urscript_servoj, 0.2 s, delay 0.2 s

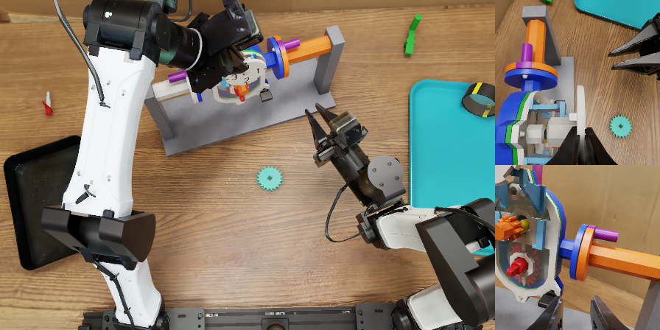R joints 20 97 21 78 -10 -7, 377 -73 202, 85 52 7, 51 -85 14, 20. L joints -12 115 133 -84 37 54, 400 61 331, 20 -66 -72, -97 -26 -3, 5. Camera 30 42 908, 33 2 -94, -2 -100 -2
servoj([0.3574, 1.6902, 0.3724, 1.3667, -0.1800, -0.1276]) # right
rq_move(200) # right
servoj([-0.2036, 1.9990, 2.3184, -1.4608, 0.6504, 0.9387]) # left
rq_move(242) # left

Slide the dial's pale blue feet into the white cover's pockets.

rq_move(198) # right
servoj([-0.1994, 1.9853, 2.2716, -1.4366, 0.6501, 0.9407]) # left
rq_move(255) # left
